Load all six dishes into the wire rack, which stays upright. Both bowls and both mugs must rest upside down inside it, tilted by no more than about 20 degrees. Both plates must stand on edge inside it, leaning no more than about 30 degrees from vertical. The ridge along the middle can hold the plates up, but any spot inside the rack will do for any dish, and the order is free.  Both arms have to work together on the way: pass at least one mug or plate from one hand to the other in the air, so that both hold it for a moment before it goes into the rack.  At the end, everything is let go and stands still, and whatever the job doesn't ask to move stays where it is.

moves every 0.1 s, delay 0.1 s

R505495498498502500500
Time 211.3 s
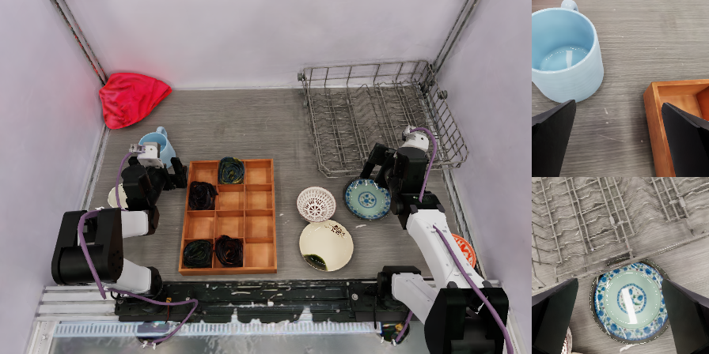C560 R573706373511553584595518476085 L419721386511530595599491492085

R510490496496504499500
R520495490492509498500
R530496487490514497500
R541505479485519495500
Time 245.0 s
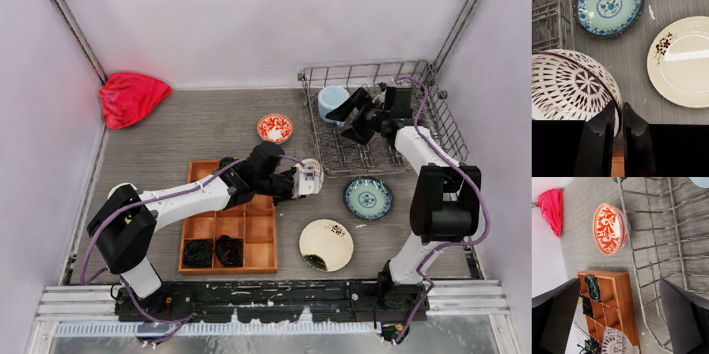C560 R543700408447553566559579484079 L518708355585552511498524403004

R480484482487504529500 L501426543495483456497
R481485481486504529500 L497428544495484456497
R482485481486504529500 L494431545495484457497
R483486481485503528500 L491437541495486459497
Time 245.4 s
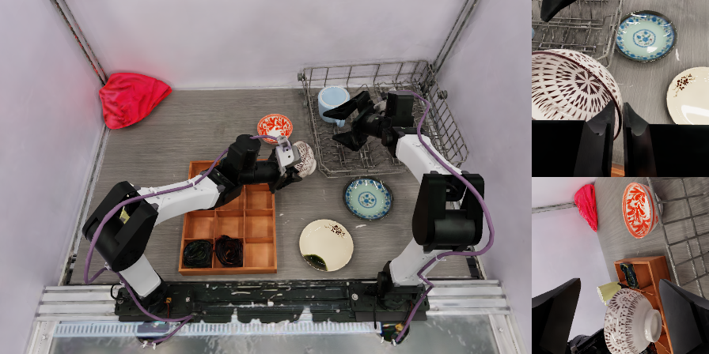C560 R538695402438546564536589471079 L516701367592528526525505403004

R483486482485503526500 L488446537494488462497
R484488485487502523500 L487451526496491466497
R485491485487502520500 L487450519499494470497
R484494488489501517500 L489448510503497474497
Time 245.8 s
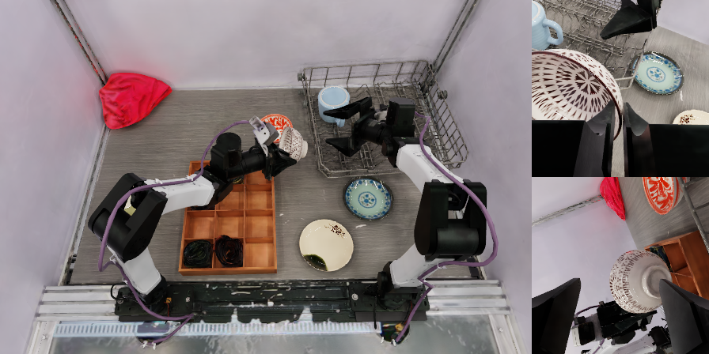C560 R535691397432539562513590458079 L511697377592509538539482410004

R482497489491500514500 L490448506506498477497
R480499492493499510500 L493454504508499482497
R481501493495499507500 L495461503510500487497
R486502496497499504500 L497465503511500490497
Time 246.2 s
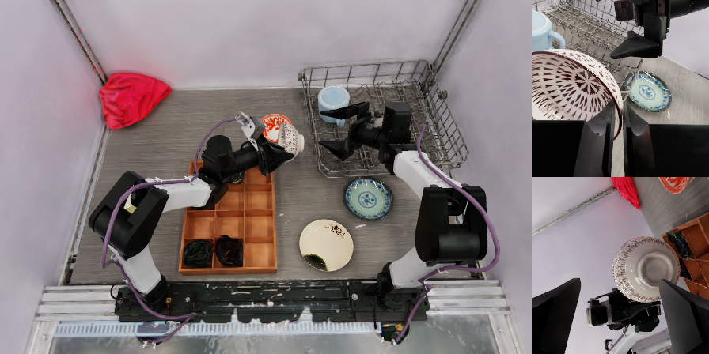C560 R530689395428535560501587451079 L509692378591498541539471412004

R492504497498499502500 L497468504511500492497
R497506499 L497471504511499493497
R498508500 L496472505511499493497
R498508500 L497473505510499494497
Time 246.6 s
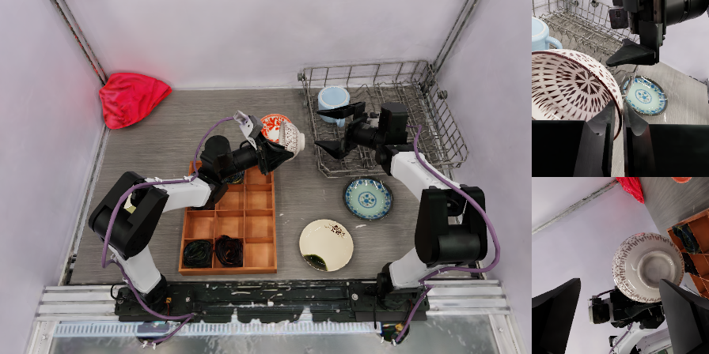C560 R528688394427533560499587451079 L509690378591495540537471412004

R498508500 L498477503509499495497
R498508499 L499481501507499496497
R498508499 L501485500505500497497
R499507500 L501489500504500498497
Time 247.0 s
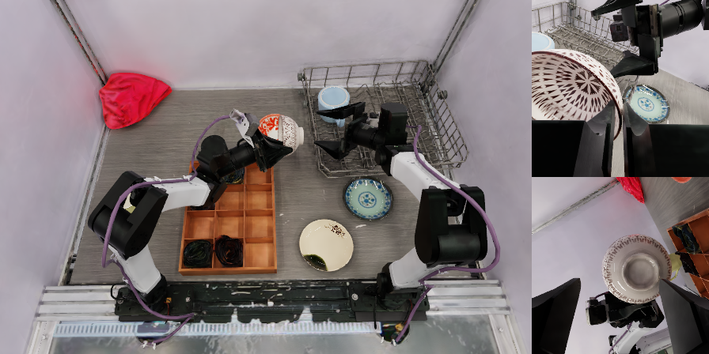C560 R528688394427533559499587451080 L508686379591489541537474411004

R500505501 L501492500
R500505502 L500494500
R500505502 L500495500
R501504501 L500495500
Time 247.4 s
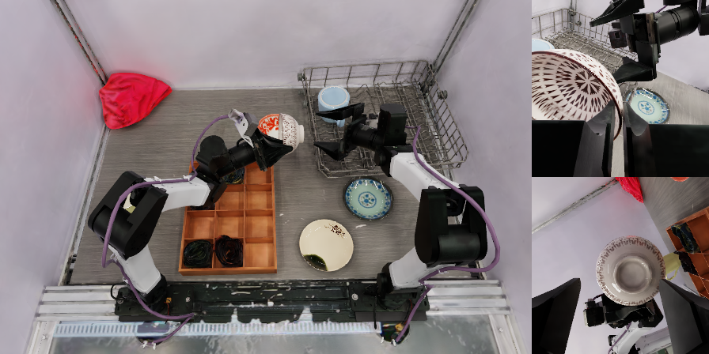C560 R527689394426533559499587450080 L508685379591487540537476410004

R501503501 L500496500
L500496500
L500496500
L500496500
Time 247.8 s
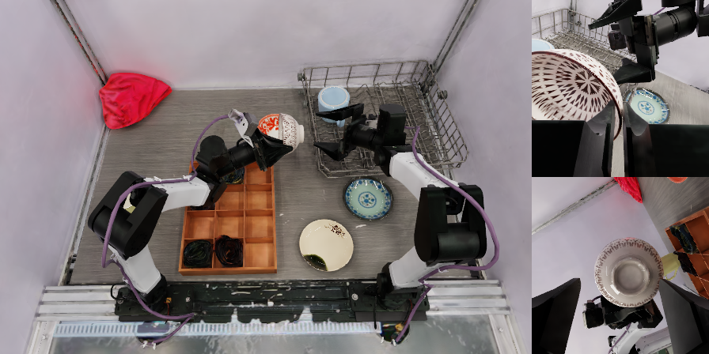C560 R527690394426534559499587450080 L508685379591487540537476410004

L501497500
L501499501
hold
L500503500
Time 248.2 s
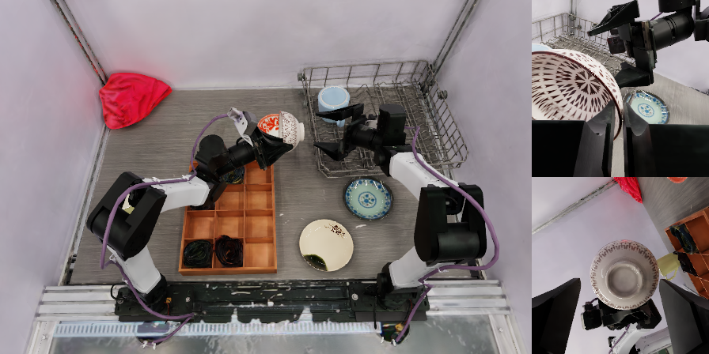C560 R527690394426534559499586450080 L508683379591486540536477410004

L500504500
L500504500
L500504500
L500503500
L500503500
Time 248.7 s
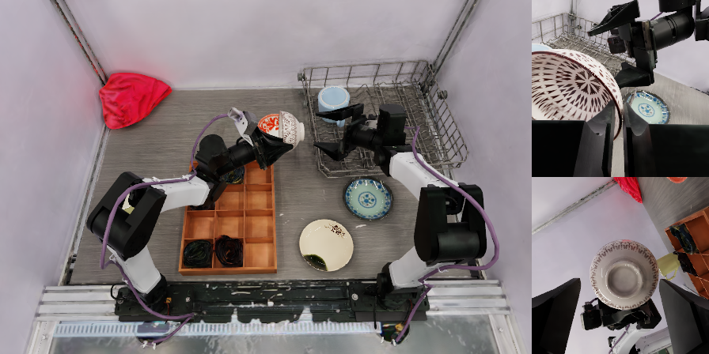C560 R527690394426534559499586450080 L508683379591486540537477410004

L500502500
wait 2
R492502500500497499500
R485503500501494498500
R480502499501495498500
R477497499502495499500
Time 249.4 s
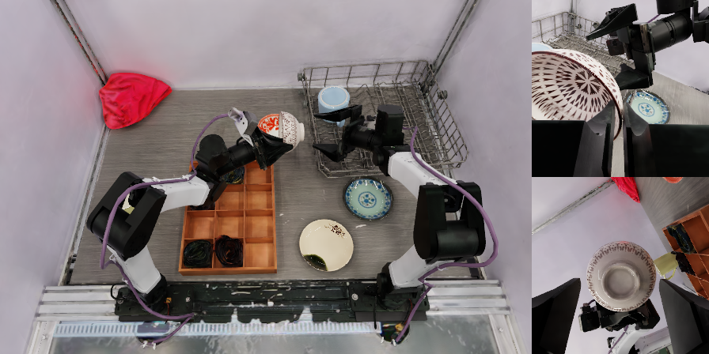C560 R526692394426535557501585448080 L508683379591487540537477410004

R482490500504497499500
R485488503504499500500
R488487505504500500500
R488487505504500500500
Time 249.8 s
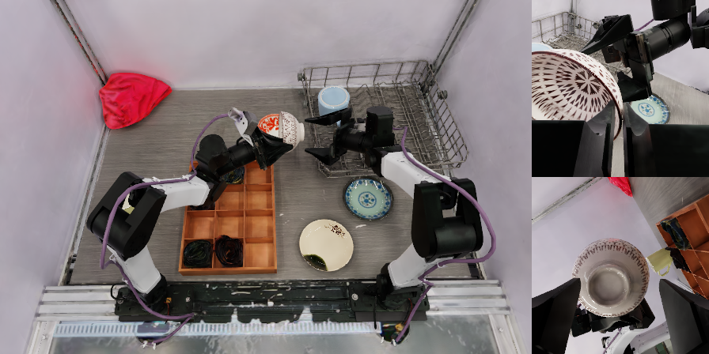C560 R520694392424537554504585447080 L508683379591487540537477410004

R489486505505500501500
R489485506505500501500
R488485506504501501500
R489486506504500501500
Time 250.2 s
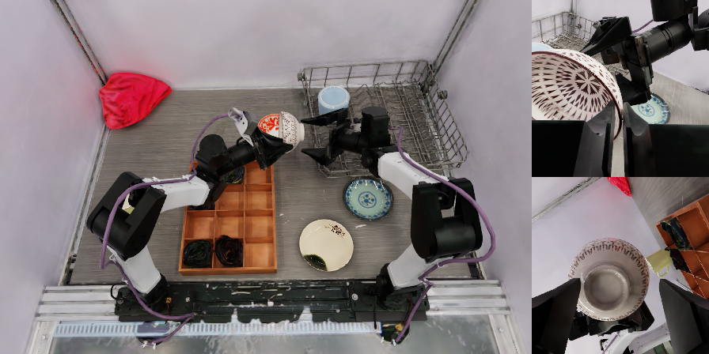C560 R518694392425538554505585447080 L508684379591487540537477410004

R491486505504500502500
R493486505504500502500
R495486504504500502500
R495487504504499502500
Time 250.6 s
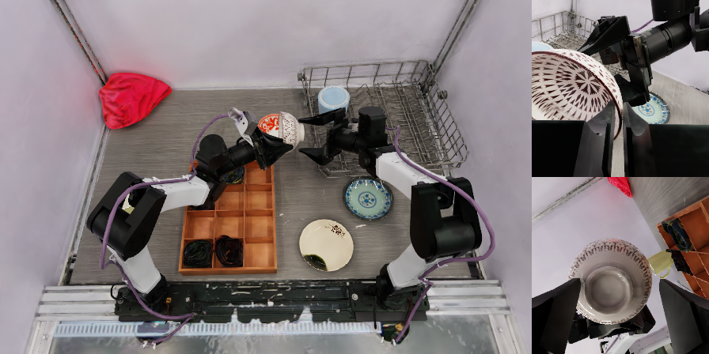C560 R517694392425537555504585448080 L508684379591487540537477410004

R496487504504499501500
R496488504504499501500
R497489503503499501500
R499494501
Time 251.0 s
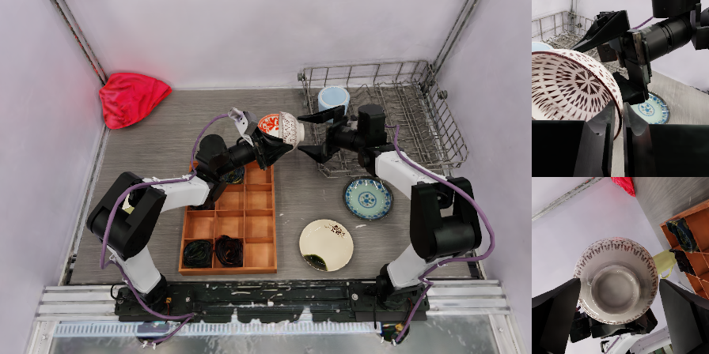C560 R516692393425536555504586450080 L508684379591487540537477410004

R500498500
hold
hold
R497500498500500500486
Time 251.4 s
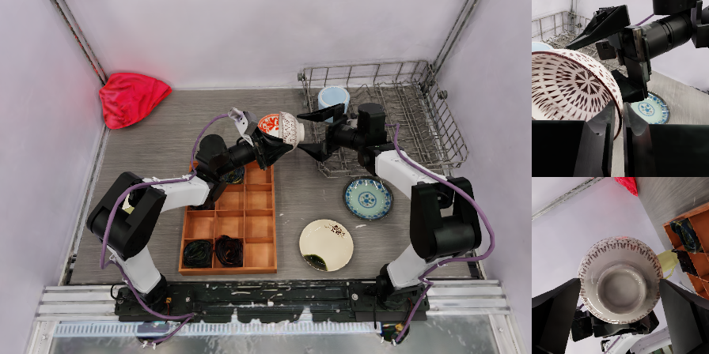C560 R515691393424535555504587451080 L508684379591487540537477410004

R494500498500500500486
R492500497500500500490
R493500497
R494501496
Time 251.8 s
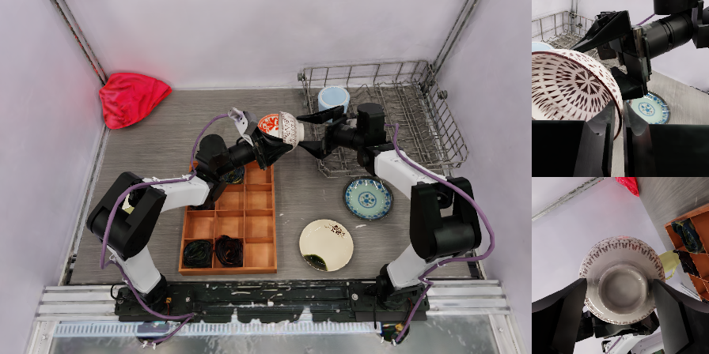C560 R515690394425534556503587451066 L508684379590487541537477410004

R495501496
R495501495 L501500498
R495501495
R495501495
R495501495
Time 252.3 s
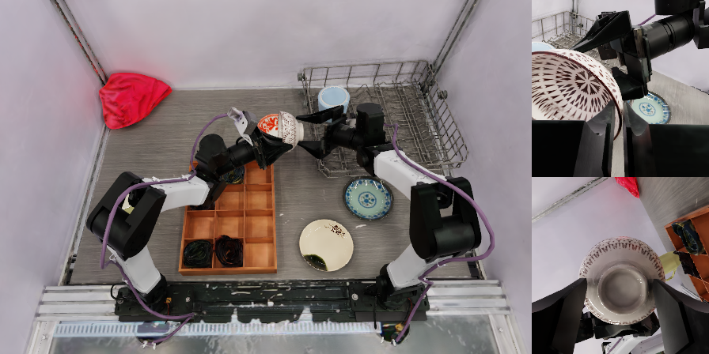C560 R515690394425535557503587451066 L508684380590487541537477410004

R496501495
R496501495499498500460
R497501495499498500460
R496500493499497501460 L502500498
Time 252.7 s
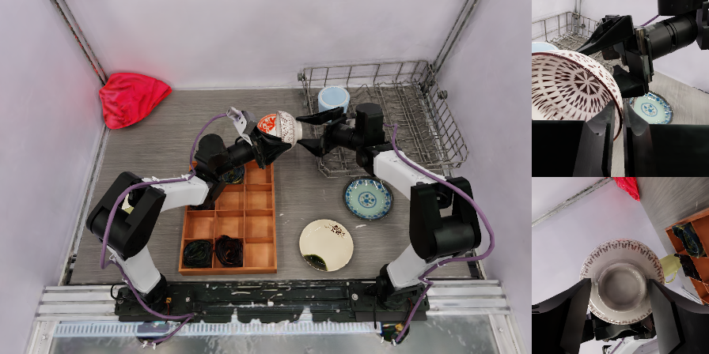C560 R515691394427535558502587451055 L507684380590487542538477411004

R495500493500496501460 L503500496
R495500493500496501460 L503500496
R495500493500496501460 L503500497
R495500493500496501490 L503500497
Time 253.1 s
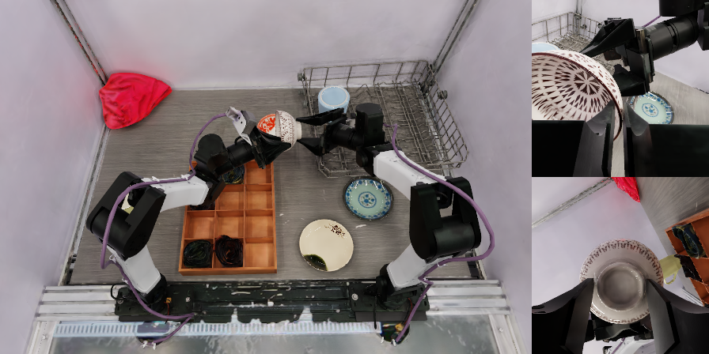C560 R515691395427535558502587450052 L507684381590487542539477411004

R495500493500496501490 L503500497
R496500493500496501490 L503501497
R496500493500496501490 L503500497
R495500493500496501490 L503500497
R495500493500496501490 L503500497
R496500493500496501490 L503500497
R496500493500496501490 L503500497
R495498493500496501490 L502502498499501500527
R495497493501496501490 L500504500498500501527
R496495494501496501490 L500507500497500502523
R505493502503500501490 L499516502494499504500
R523494514504505499490 L491517499493499504500
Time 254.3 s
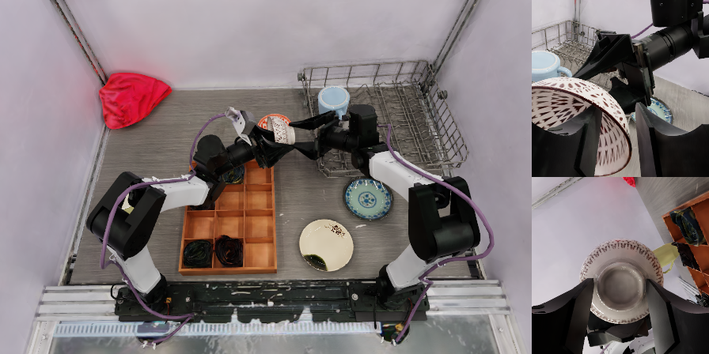C560 R510691390422535552505586450052 L508681380590483541537479410030

R535494521505507498490 L483516496493499504500
R549492530507510492490 L474515492493499504500
R559489538509514487490 L467511490493499504500
R567485543511517480490 L472514502493496507500
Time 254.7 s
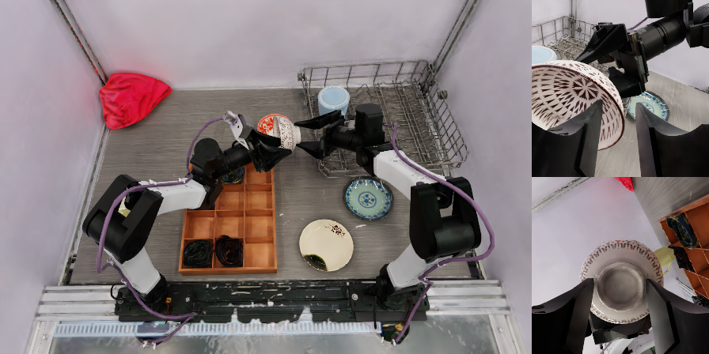C560 R516691393424537554507586450052 L505682377591484540536479409030

R572484546513519474490 L482521512493493511500
R581491545511521468490 L499534524491492517500
R589497543508522464490 L508543534489490522500
R595506539505521461490 L514543543490488525500
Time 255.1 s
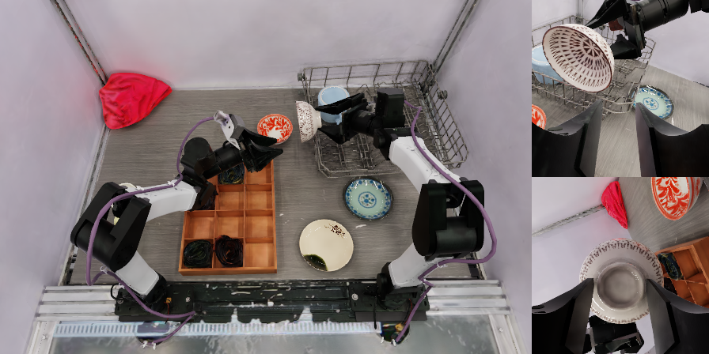C560 R532687403440544567519589458052 L501681378590488542540483410030

R600513536501521460490 L516551546489486527500
R603522531497520459490 L514560545488486530510
R605526527495519458490 L510565545487485531510
R606526522493517458490 L505564544488485532507
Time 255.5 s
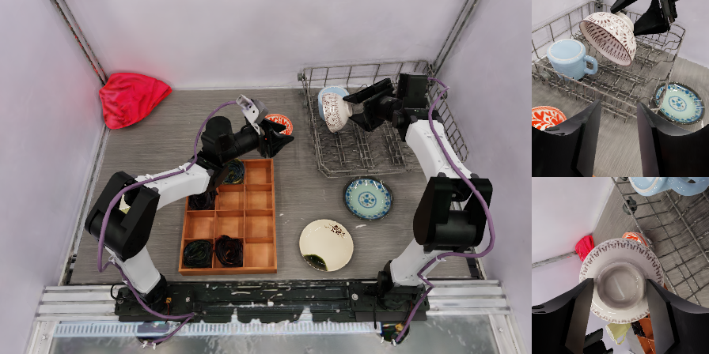C560 R554689413468558575542580456052 L508685390587502549549491414036

R607525519492515458490 L503562541488486532500
R609524515491514458490 L499562537488486533500
R610524512490514458490 L497563533487487534500
R610525508488513458490 L493564528486487535500
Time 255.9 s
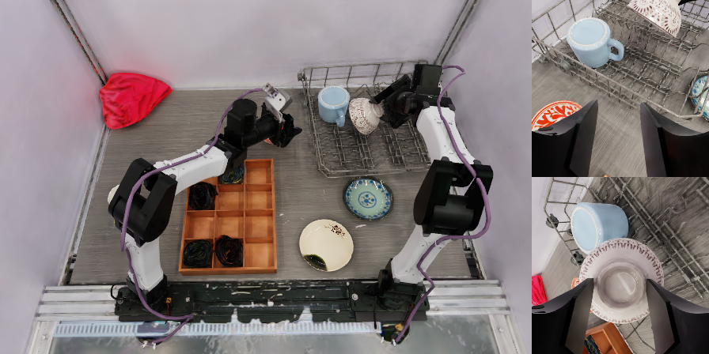C560 R577697419497570572562558447052 L513693403579521558559500419040

R610524506487512458490 L490564524486488535500
R605524502487511460490 L486562518486488536500
R601525499487511462490 L483560513486489536500
R585523496489510468490 L480555507486489535500
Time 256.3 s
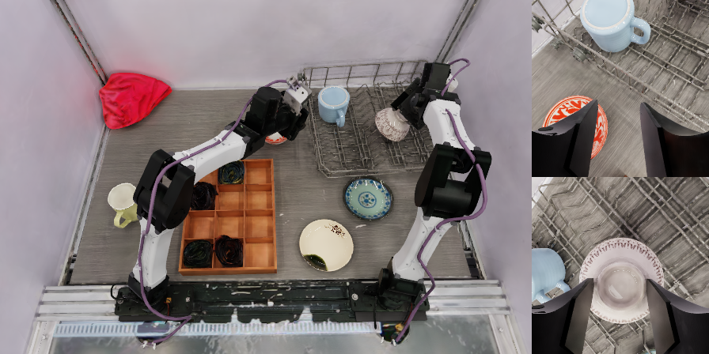C560 R599709421523575562574528439052 L517701413566541563565511425040

R573519499493510473490 L478551502487490533500
R559511500497509480490 L476546497487491531500
R550507501500509484490 L475542494488492528500
R544506498501509487490 L474539492489493526500
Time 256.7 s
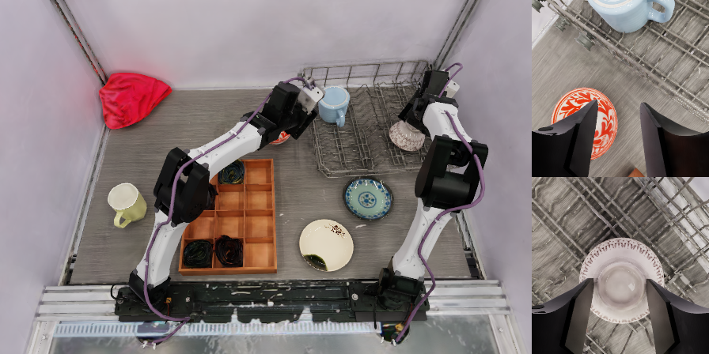C560 R610719421537576554577508437052 L517708417551556565567522429040

R540509496501509489490 L474537491490493524500
R537511492500509491490 L475536492490494521500
R535512491499509492490 L476536493491495518500
R535508491499510492490 L477533492492496515500
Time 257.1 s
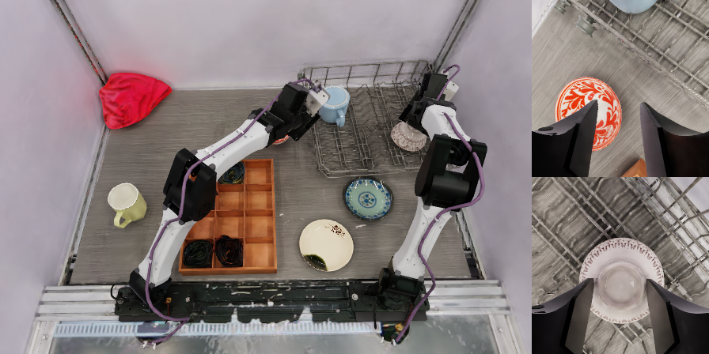C560 R612721422539574555578506437052 L515712417541563565566528431040

R535505492499510493490 L478529492492496513500
R534505491499510493490 L481525492493497511500
R534504490498510493490 L482525492493497510500
R533505490498510493490 L482524492493497510500
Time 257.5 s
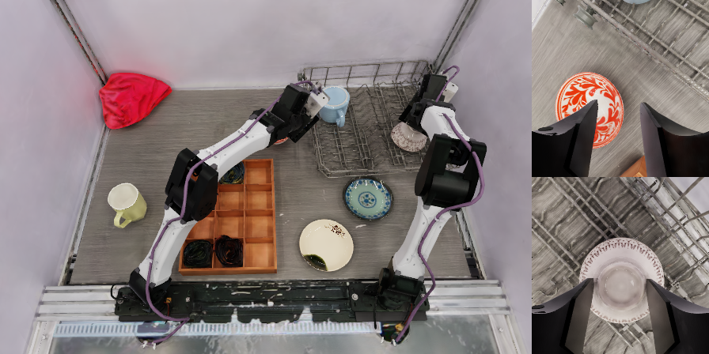C560 R612721422540573556578505437052 L514713417539565565566530431040

R533504490498510493490 L483524492493497510500
R531504490498509494490 L484524492493498509500
R523504491498507495490 L486521492493499508500
R512503494498504497490 L490514494495499506500
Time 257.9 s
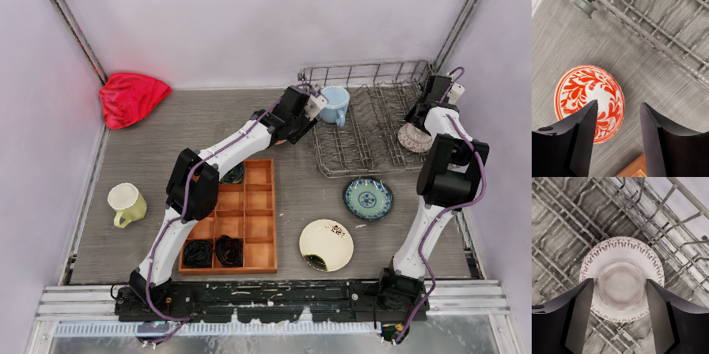C560 R619722421546571553574503433052 L512717416534569564566531431040

R502503497 L493506496497499503500
R497502499 L497500498
R496502499 L499496501
R497502499 L501496501
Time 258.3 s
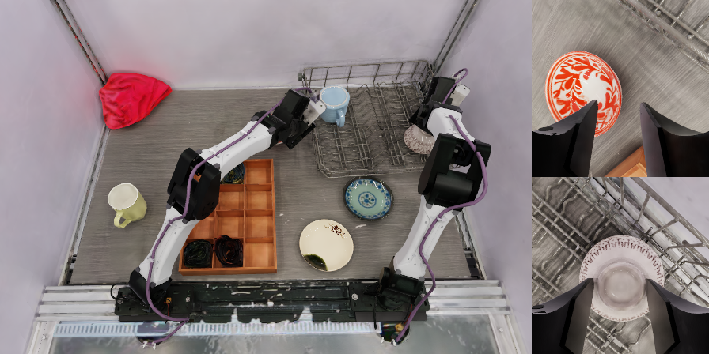C560 R622722420549571551572500430052 L510720415531573562565532431040

R497502499 L501496501
R498502499 L502496501
R498502499 L502496501
R499502498 L502496501
R498501498 L502496501
R498501499 L502496501
R498501499 L501496501
R499501498 L501496501
R499501498 L501496501
R498501498 L502496500
R498501499 L502496500
R498501499 L502496501
R499500499500500500517 L501504504
R500500500500500500517 L501512507
R500500500500500500516 L500519508
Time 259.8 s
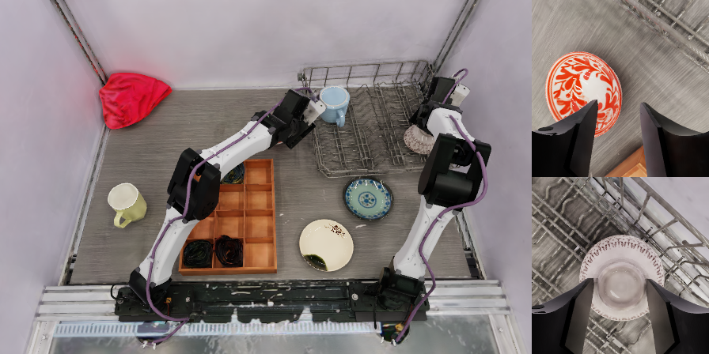C560 R622723419549571550572500430059 L510720415531572562565532431040

R501495503 L497528507
R501493505 L493536507
R502493505 L490544505497500503500
R501493505 L489543505496500503500
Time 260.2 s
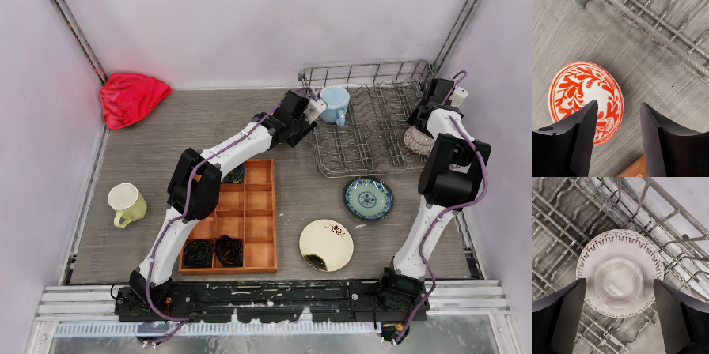C560 R621724418549572549572499430068 L511720417533569565566532432040

R501493505 L489541505496500503500
R501494505 L490534503496501503500
R501494505 L492529501496501503500
R501485505 L493526500496501503487
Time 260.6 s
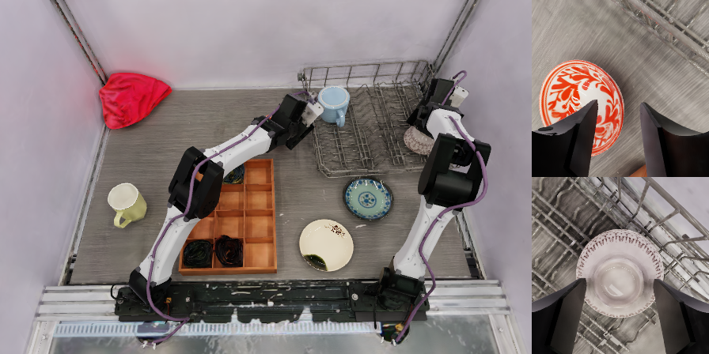C560 R621724418549572549572499430068 L510725418533569565566532432040

R501475505 L493525499496501503487
R500464505 L493523498496501503464
R498457504503500500500 L493521498496501503473
R482459503507498505500 L493519497496501504484
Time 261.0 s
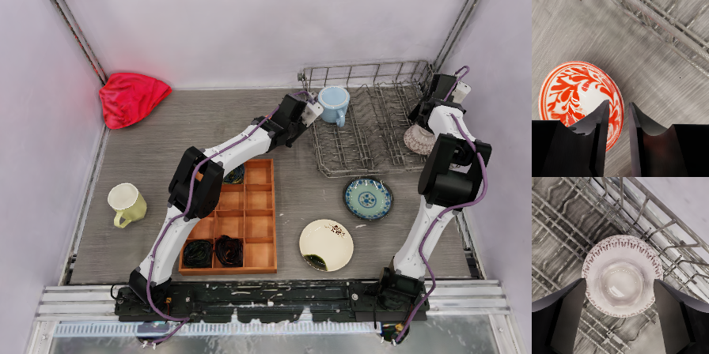C560 R622719420549571550572500430068 L510725418533569564566532432009

R467462502512497509500 L493518498497501504500
R449466504517495514500 L493518498497501504500
R436472505521493518500 L493518498497501504500
R431479506523492521512 L493503499497500503499
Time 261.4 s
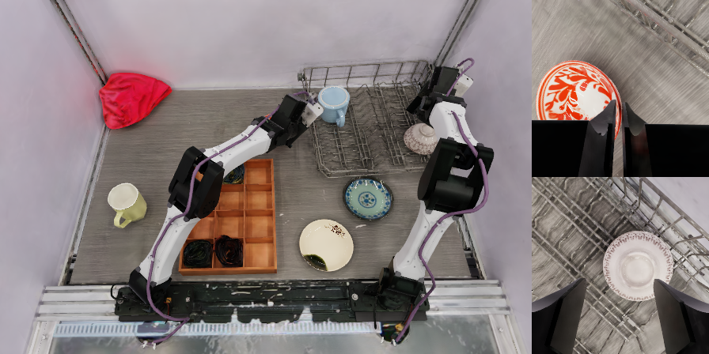C560 R614711420543569558573510433068 L510726418533569564566532432002

R432483507524491523512 L494487500498500503499
R434482507524491524509 L496468500499499498499
R434478507525491524500 L498450500500498492499
R433474505525490524500 L502443498501496480499
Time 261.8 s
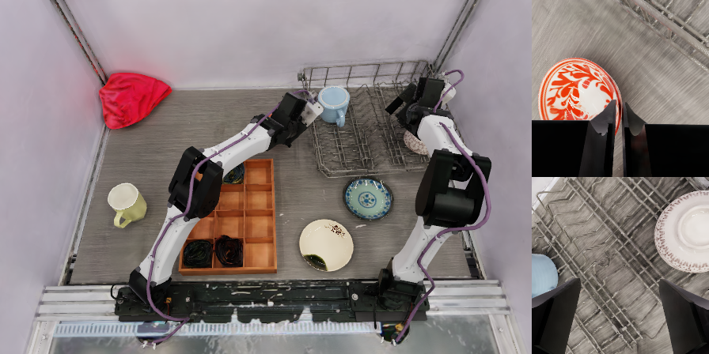C560 R595710419524566571574535442079 L510725417533571562565531431002

R432472503525488525500 L504435496502493469499
R433471500524487525500 L503422494503491460499
R435470498523487526500 L505411496506490454499
R435470494522486526500 L507402498509491450499
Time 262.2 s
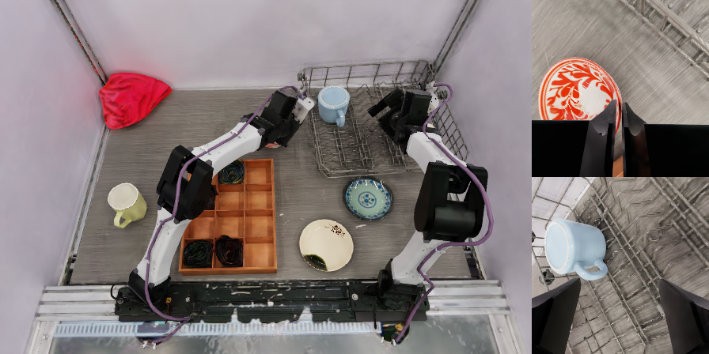C560 R577708418504555583568559457079 L508720413541569560574513434002

R434468491521485526500 L506399498510491448499
R435466488520483526500 L503402493509493448499
R436464485519483526500 L500403490508494448499
R437463481518482527500 L497408485507495449499
